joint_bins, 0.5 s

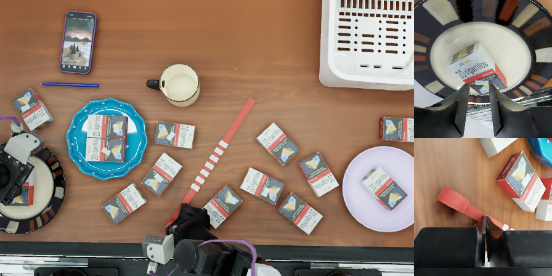R joints 72 101 39 20 9 -35, 172 55 18, 38 64 -67, 86 1 50, 0. L joints 26 94 58 -51 0 58, 227 448 55, 4 2 -100, -53 -85 -4, 30. Camera 278 -22 844, 8 2 -100, 0 -100 -2

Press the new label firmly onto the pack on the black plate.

128 128 128 128 128 128 2 129 126 126 129 128 129 0
